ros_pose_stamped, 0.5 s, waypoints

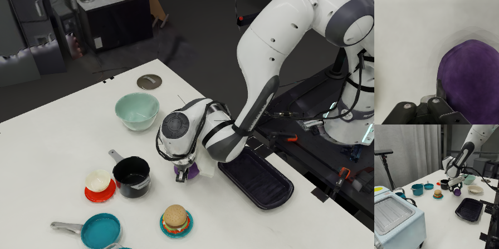R 535 -236 30, -26 -22 -94, 71 62 -34, 58. Camera 949 299 910, -44 -56 -70, -78 62 0
pose: {position: {x: 0.5347, y: -0.2365, z: 0.0300}, orientation: {x: -0.407, y: -0.897, z: 0.158, w: 0.075}}
gripper: {position: 0.0578}

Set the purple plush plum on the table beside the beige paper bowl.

pose: {position: {x: 0.5345, y: -0.2367, z: 0.0312}, orientation: {x: -0.407, y: -0.897, z: 0.158, w: 0.076}}
gripper: {position: 0.0875}
